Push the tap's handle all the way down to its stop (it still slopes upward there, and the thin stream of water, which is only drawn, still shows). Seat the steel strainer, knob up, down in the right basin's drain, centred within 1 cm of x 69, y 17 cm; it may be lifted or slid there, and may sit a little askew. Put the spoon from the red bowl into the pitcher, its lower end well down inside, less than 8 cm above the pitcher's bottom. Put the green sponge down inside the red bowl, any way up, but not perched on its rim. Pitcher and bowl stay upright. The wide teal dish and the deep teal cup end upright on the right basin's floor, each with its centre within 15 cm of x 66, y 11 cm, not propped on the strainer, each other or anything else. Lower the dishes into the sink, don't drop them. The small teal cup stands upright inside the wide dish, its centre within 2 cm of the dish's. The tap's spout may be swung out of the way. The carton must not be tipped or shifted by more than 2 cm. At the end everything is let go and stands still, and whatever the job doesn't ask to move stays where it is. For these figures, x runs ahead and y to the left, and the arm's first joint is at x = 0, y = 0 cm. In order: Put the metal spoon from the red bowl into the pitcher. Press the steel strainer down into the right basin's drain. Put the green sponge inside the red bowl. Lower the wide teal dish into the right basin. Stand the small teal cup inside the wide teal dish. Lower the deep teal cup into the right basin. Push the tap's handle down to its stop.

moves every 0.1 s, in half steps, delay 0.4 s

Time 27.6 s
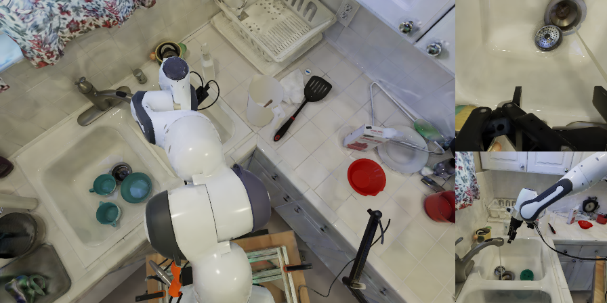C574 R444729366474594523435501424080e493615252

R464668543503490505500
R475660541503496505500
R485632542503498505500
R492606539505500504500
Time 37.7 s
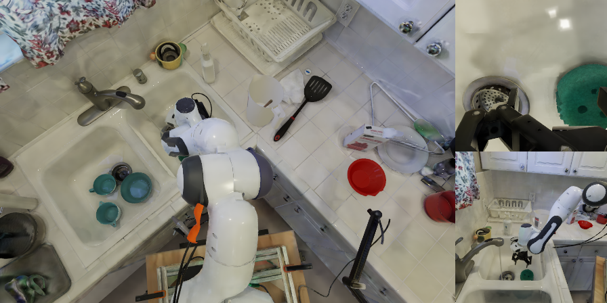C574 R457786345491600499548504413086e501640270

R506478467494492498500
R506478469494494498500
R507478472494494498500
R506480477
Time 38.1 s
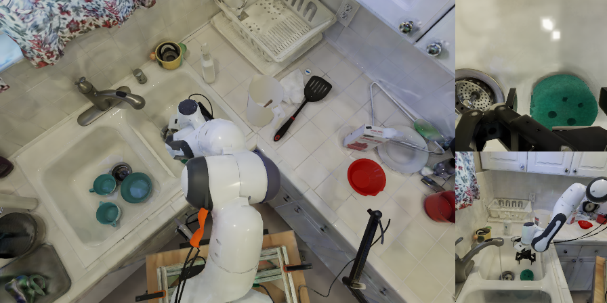C574 R462783341494600498562502422088e504636268

R505484484
R505492491
R501498496
hold
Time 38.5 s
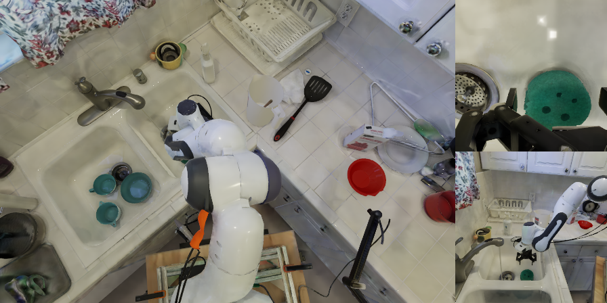C574 R462782338495600496564500423088e504635267

R496504502
R498504503
R496504505
R498504503
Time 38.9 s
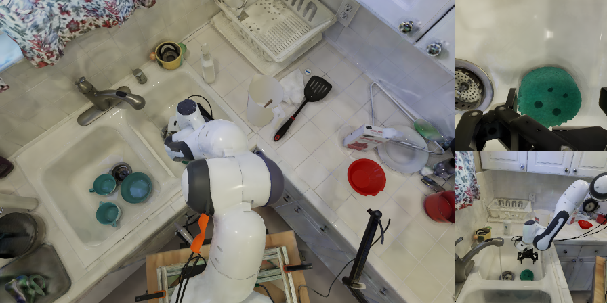C574 R463780336495600495565499424088e505633266

R498504503
R498504503
R498504503
R496504505
R496504505
R496504505
R496504505
R496504505
R498504503
R498502503
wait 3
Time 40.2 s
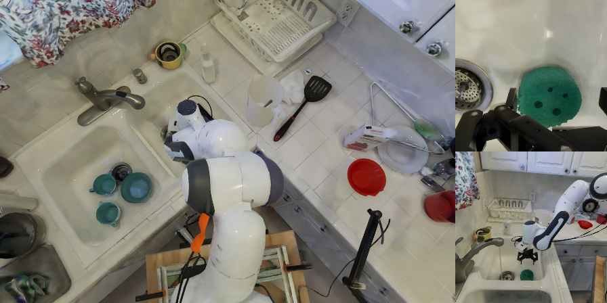C574 R463780336495600495565499424088e505633266

hold
hold
R503524500
R504550498
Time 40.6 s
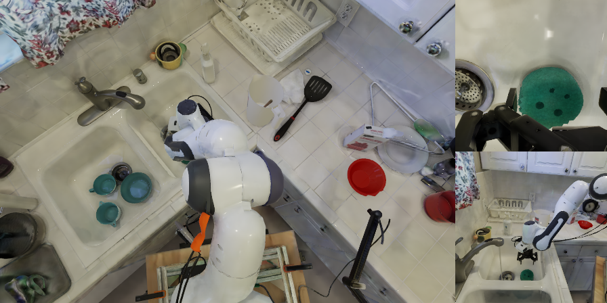C574 R463781337495600495565499424088e505634267

R507576501
R509596505
R508588509
R507572513506498499500
R506552515508498499500
R506536518508498499500
R506528515507498498500
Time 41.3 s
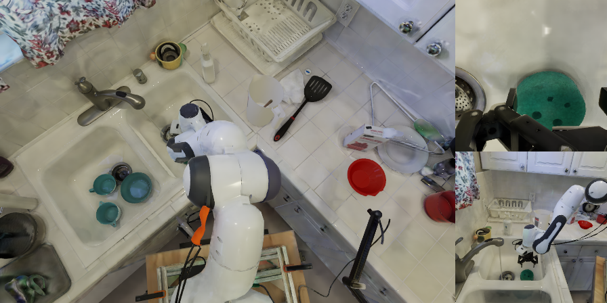C574 R463790335494600492564498423088e504639269

R506526515507498498500
R500522510507496498500
R495520503508496496500
R490512497507498498500
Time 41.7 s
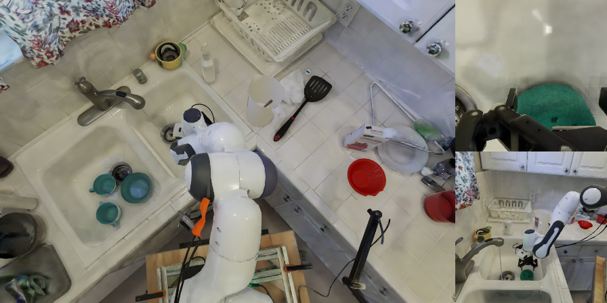C574 R463798335493599492564498423088e504646272

R485506493507498498500
R483500489505500497500
R482496484505500497500
R472496471505500497500
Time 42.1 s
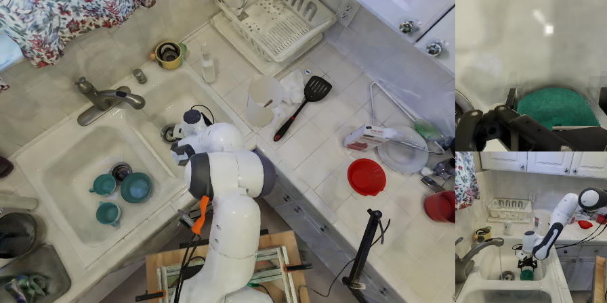C574 R463801335493599493564499423088e503648273

R465496460507500498500
R457494451507500498500
R456492445507500495500
R463486450507500495500
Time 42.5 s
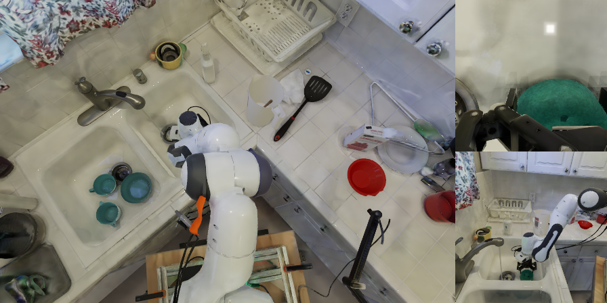C574 R459801333493599493564499424088e501648273

R467482454507500495500
R480480464507500495500
R492478471505500497500
R503480480505500497500
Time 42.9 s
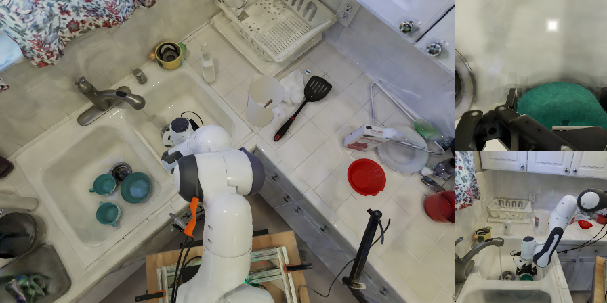C574 R450803327493599493564499424088e497648273

R510482485505500497500
R511484489505500497500
R511486489505500497500
R512486491507500498500
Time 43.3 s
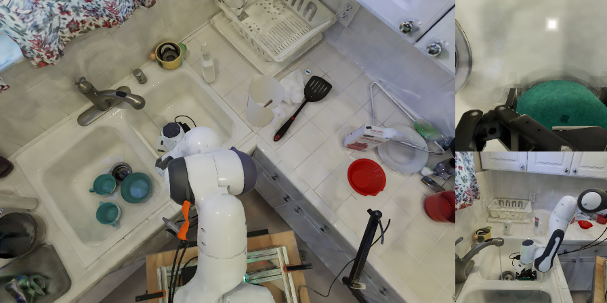C574 R444802323493600493564499424088e492646272

R512486491507498498500
R512486491
R508488493
R502492497
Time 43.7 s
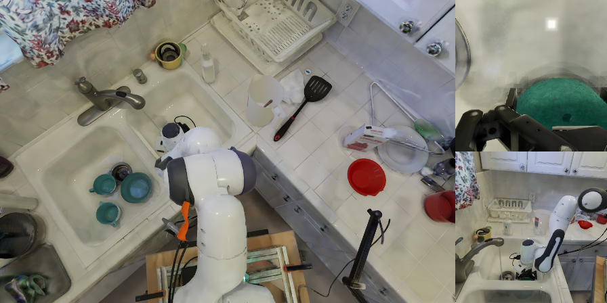C574 R444802322494600493564499423088e492646272

hold
hold
R500504503
R500504503
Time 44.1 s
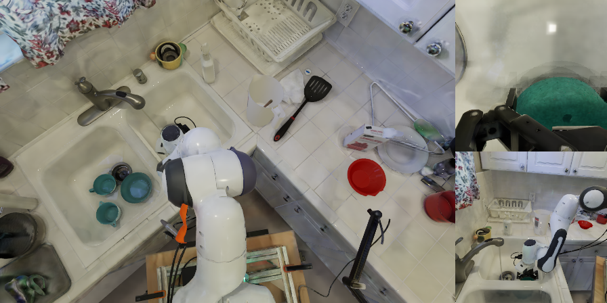C574 R446800321495600495565500424088e492644271

R500504503
R498504503
R498504503
R498504503
R498504503
R498504503
R498504503
R498504503
R498504503
R498504503
R498504503
R499504502
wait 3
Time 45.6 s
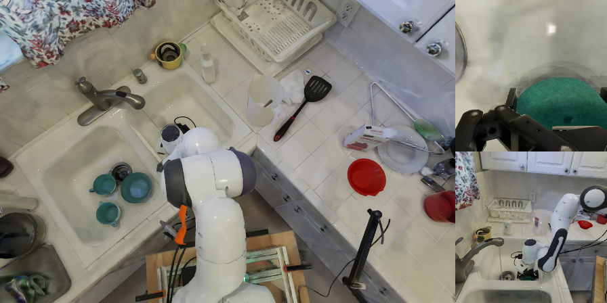C574 R446800321495600496565500424088e491643271

hold
hold
R500498500500500500460
R500498500500500500460
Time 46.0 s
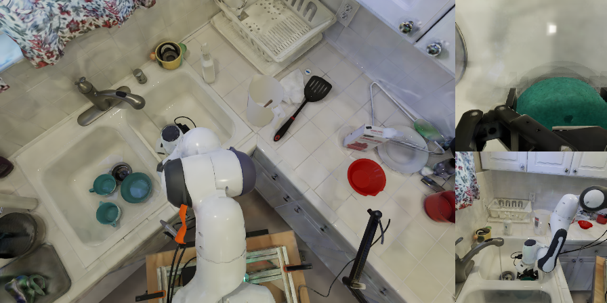C574 R446800321495600496565500424088e491643271

R500498500500500500460
R500498500500500500460
R500498500500500500460
R500498500500500500460
hold
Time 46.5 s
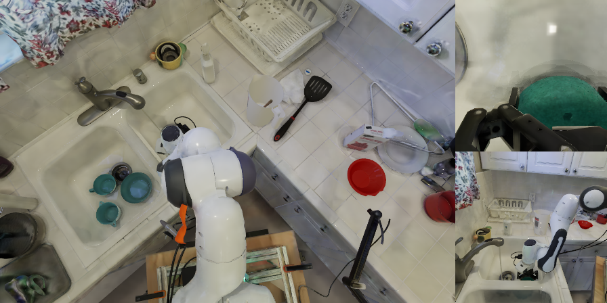C574 R446800321495600496565500424084e491643271

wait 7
R508476506
R516454512
R525428517
R533408513
R536380503495498496490
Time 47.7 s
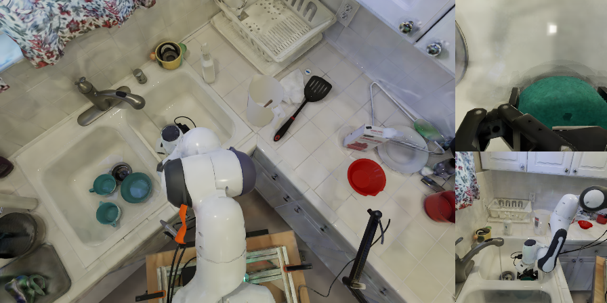C574 R446800321495600496565500424084e492643271

R533356493494498495490
R530334485492498494490
R529320479492500494490
R532314472492498494490
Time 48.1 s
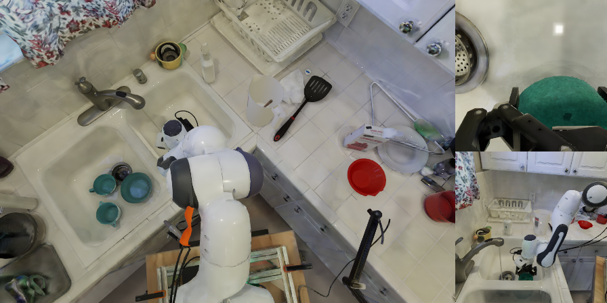C574 R447792327492600498564504423084e496638269

R537314466492498494490
R560332453493504492490
R580350443492510491490
R612386425489534489490
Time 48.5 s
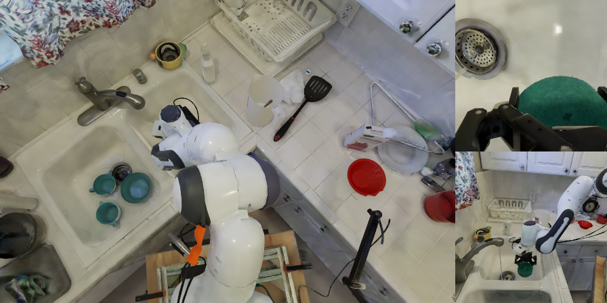C574 R449769331492600498564504423084e502625261

R633414411483554486490
R650446399483566486490
R657466394484570485490
R659478391484572485490
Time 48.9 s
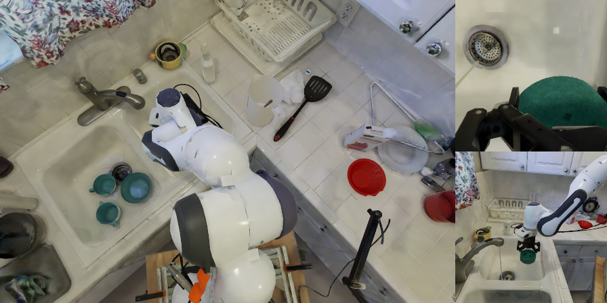C574 R456744330493600498561503421084e505610246

R659482391484574485490
R659482398484576485490
R657480404486576486490
R656480411486576486490
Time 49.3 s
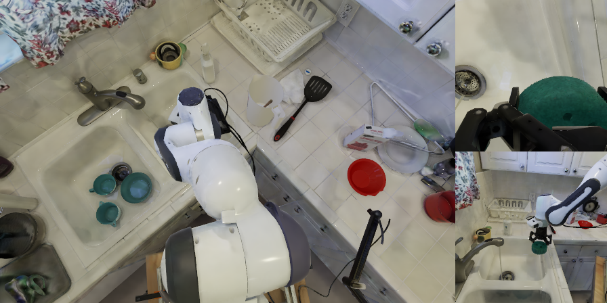C574 R478737320498600493534494406084e505601232

R654480417486576489490
R652482426489560491490
R649482434495546493490
R651484441498530496490
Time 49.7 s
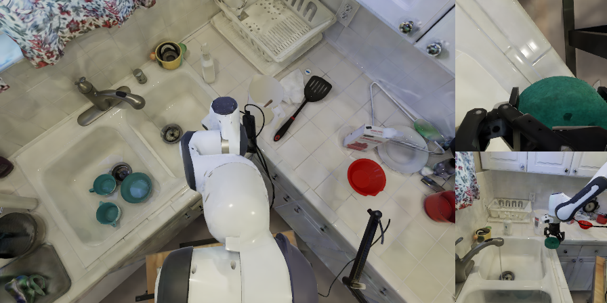C574 R504736308502599487498487401084e505597224

R654484446501520496490
R660484455502512497490
R661486466505508497490
R664486479507506498490
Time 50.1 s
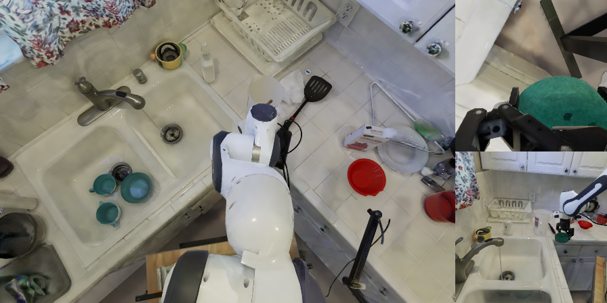C574 R530735299501599483468484406084e507596219

R667490489507506498490
R667496494508506499490
R669504498508506499490
R672506501507506501490
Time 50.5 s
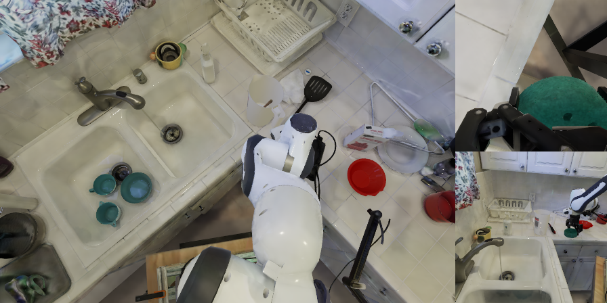C574 R555733292503599484460487409084e511596217

R674508502507506501490
R676508503507506501490
R676508503507506501490
R676508503507506501490
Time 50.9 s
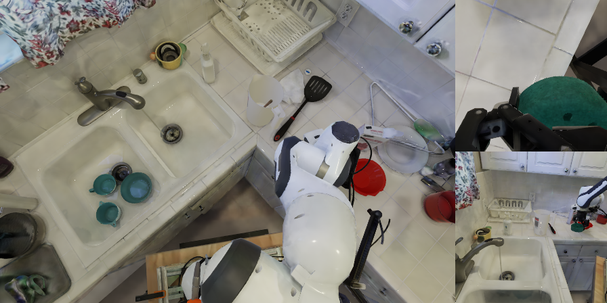C574 R581730288504599488456491410084e519598218

R676508503506506502490e588562541
R666506506506506502490e585566541
R655506507505506504490
R623506512503504505490
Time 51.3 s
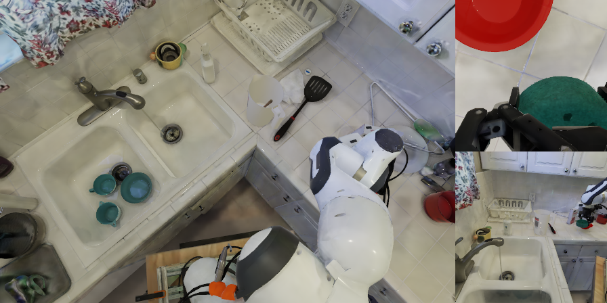C574 R607730286506600492453496412083e530602220

R597506515504504508490
R558506517504502508490
R528506517501500508490
R505504517501500508490
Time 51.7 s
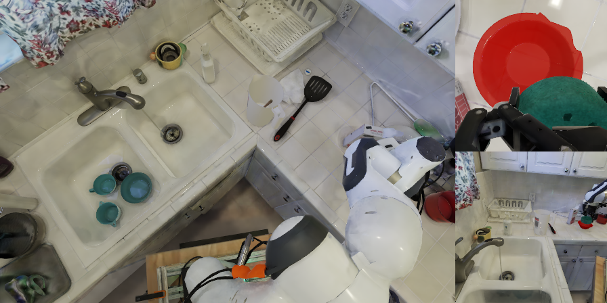C574 R633730283510599495450501414083e541610224

R494500513501500508490
R490500513501500508490
R489498511501500508490
R491500511501500506490
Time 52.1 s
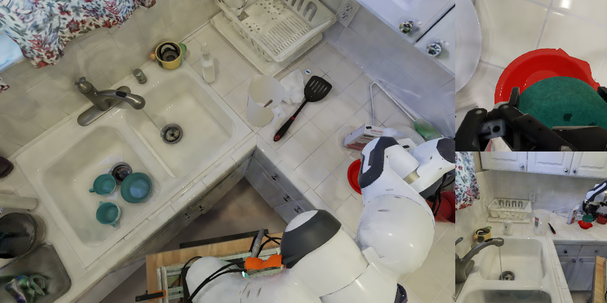C574 R644730284510599496449502414083e547615225

R497502508
R498502503
R501502498
hold
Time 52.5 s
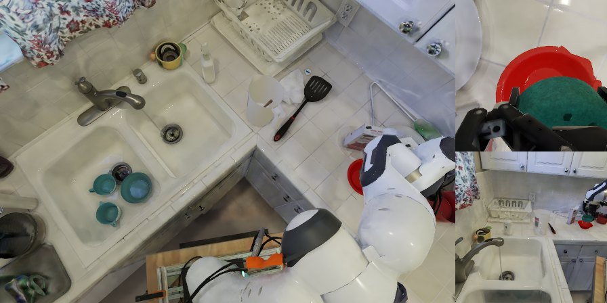C574 R643730285507600496449501414083e547616226

hold
hold
hold
hold
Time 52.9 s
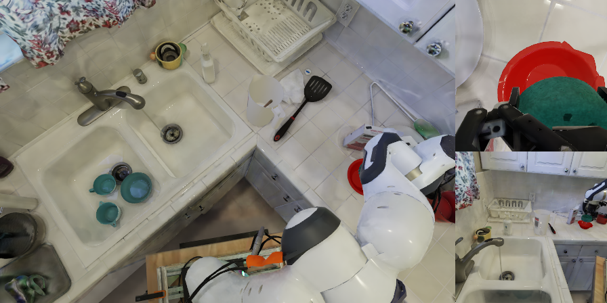C574 R643730286506600497449500414083e547616227

hold
R501520498
R504542498
R507556498
R511564499
R515558504
R515550507
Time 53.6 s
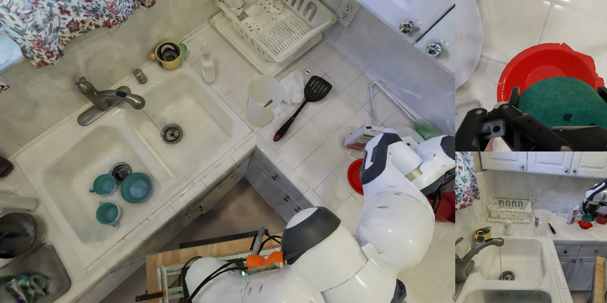C574 R643731285506600496449500414083e548617227

R517532508
R514516508504498495490
R514506508504498495490
R514502508504500495490
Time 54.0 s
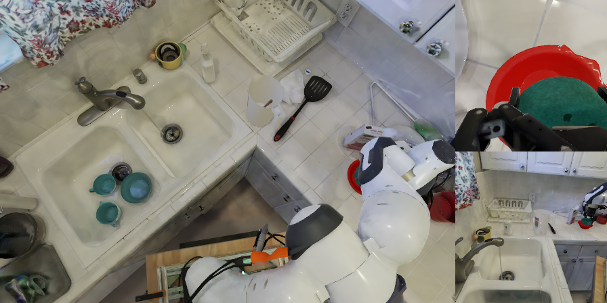C574 R642740284504600495448498414083e550620228

R512502507504500495490
R511504506
R509504505
R506504502
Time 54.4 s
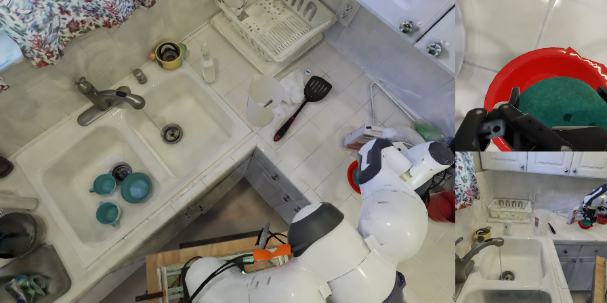C574 R643742284504600495449498414083e551621229

hold
hold
hold
hold
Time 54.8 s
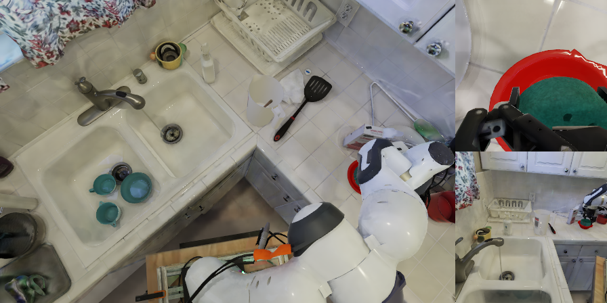C574 R644742285505600496449499414083e552622229

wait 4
R497500500500500500514
R497500500500500500506
R497500500500500500506
hold
